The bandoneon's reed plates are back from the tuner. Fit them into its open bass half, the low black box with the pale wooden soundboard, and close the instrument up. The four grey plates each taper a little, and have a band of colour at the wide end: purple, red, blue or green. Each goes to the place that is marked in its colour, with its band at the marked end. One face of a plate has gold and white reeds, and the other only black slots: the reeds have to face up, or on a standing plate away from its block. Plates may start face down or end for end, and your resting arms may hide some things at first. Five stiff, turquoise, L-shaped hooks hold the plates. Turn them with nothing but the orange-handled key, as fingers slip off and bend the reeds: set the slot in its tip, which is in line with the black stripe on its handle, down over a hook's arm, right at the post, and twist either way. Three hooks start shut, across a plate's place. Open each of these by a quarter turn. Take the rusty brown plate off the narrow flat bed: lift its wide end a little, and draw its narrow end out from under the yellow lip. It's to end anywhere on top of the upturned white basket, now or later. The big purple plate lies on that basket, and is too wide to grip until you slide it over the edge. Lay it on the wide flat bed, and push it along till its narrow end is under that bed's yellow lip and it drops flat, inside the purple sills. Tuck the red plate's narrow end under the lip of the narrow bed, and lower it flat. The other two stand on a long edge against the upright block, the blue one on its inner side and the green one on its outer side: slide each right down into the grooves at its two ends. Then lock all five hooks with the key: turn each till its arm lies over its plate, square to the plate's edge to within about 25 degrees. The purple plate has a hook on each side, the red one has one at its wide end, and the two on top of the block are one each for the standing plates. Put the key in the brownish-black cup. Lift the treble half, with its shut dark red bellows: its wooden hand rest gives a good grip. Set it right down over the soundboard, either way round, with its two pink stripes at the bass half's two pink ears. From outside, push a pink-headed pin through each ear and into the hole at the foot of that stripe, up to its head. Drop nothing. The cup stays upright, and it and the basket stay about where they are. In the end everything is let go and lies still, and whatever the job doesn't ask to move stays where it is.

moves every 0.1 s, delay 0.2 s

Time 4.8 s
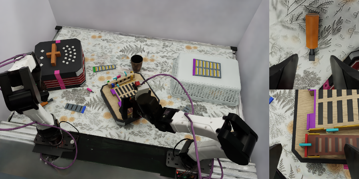C555 R495714381447546571585523548091 L386734401475594478438502578046

L503517500
L503513499
L503513498
L504513497
L504515496499503500500
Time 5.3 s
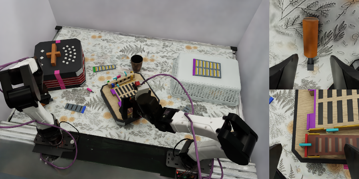C555 R495714381447546571585523548091 L386739402474594479438500578046

L504513495499503499500
L504511495499503500500
L504509496499503500500
L504509495498502499500
L504508494498503499500
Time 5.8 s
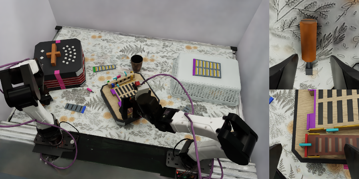C555 R495714381447546571585523548091 L386741402474594480438499579046

L504507494498503499500
L504505494498502499500
L504505494498502499500
L504505494498502499500
L504505494
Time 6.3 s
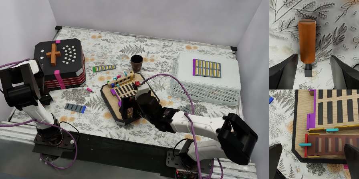C555 R495714381447546571585523548091 L386742402474594480439500579046

L503503496
L502501499
L502500501
hold
hold
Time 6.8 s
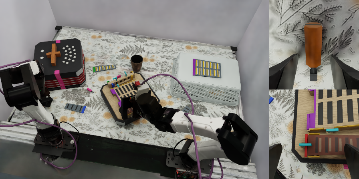C555 R495714381447546571585523548091 L387743401474594479440502580046

hold
hold
hold
L500500500500500500460
L500499500500500500460
L500500500500500500466
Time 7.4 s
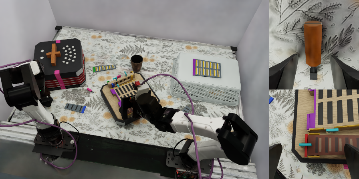C555 R495714381447546571585523548091 L387743401474594479440501580027

L500500500500500500481
L500500500500500500481
L500500500500500500481
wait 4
R498503497498495496500 L500495500
R495506495496490492500 L500491500
R487498499494486489491 L503477500500502499490
R479487506494483489491 L507463500500505497490
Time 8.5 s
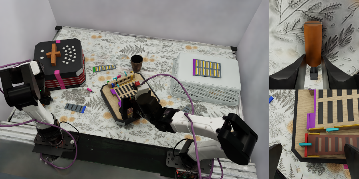C555 R494715380446550568584521551090 L387743400474594478440502580019

R473473514495482490485 L519455506506517492490
R471469517495480491491 L530456510510528486490
R473469518495479491485 L543462508513538483490
R474470518494478492490 L550465508516545482490
R478472518494478493484 L552463510520549484490
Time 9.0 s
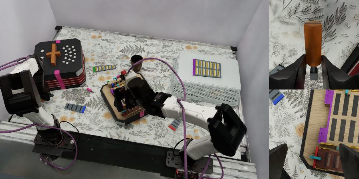C555 R484705388440557557576517563072 L393731402478597490457499590020

R479472517494477494490 L552462510523551486490
R482473517494478495484 L550463510525553489490
R484473517494478496490 L549464511526554491490
R488476514494479497487 L548464513528555494490
R492478511494479498493 L547462515532556496490
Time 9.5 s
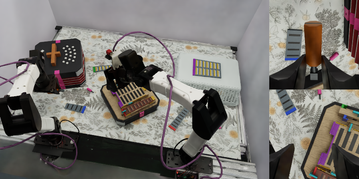C555 R473690401432562539559516579047 L413716404498596527519474595020

R495481508494479500494 L546460518535556498490
R496480509494479501500 L544459519537555499490
R497480511496481503500 L543460520539553501490
R498479513497483504500 L542460521541552503490
R500483512498486504500 L541460522543550504490
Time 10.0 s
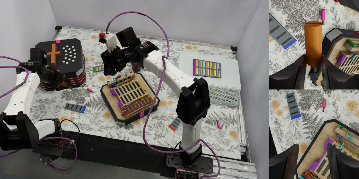C555 R470681410425562525545518588041 L426706406521584550564450559020

R501484511498489504500 L540459523545549504490
R502488507498491504500 L540458524548548505490
R502491505498492503500 L541457523551548506490
R502495500498492503500 L542456522554548506490
R501496498498493502500 L543454521556548506490
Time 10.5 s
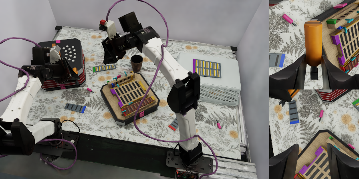C555 R470674417421558519535519592041 L438698411547563562583445494020

R501499495498494502500 L542457519556545506490
R500498495498496501500 L542460516555543505490
R500498495498497502500 L539466512551538504490
R500498496498497501500 L536469510547535502490
R500498497498497502500 L531470507543530501490
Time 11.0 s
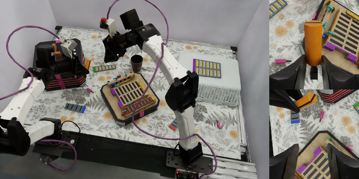C555 R470674418420558516532519593041 L451692415573538558568472432020

R500498497498497502500 L528470505540527500490
R500500497 L524476502532522499490
L521481501526519499490
L518484500521516498490
L515484500519514498490
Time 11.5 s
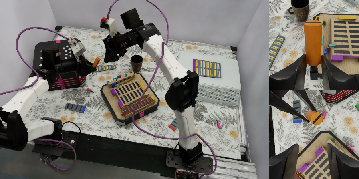C555 R470673417418556513529521593041 L459689417586523546547502412019

L511483499515511497490
L508483499513508497490
L507485499510506497490
L506486498508506497490
L506487498507506497490
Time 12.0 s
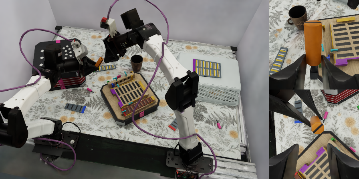C555 R470673417418556512529522593041 L461688417588520542541510409019

L505487499507505497490
L504488499506504497490
L503491500505503498490
L501495500503502499490
L500498500
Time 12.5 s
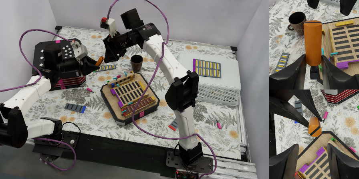C555 R470673417418556512529522593041 L463686417590516540538514408020

hold
hold
L499501502
L499501502
L499501501
hold
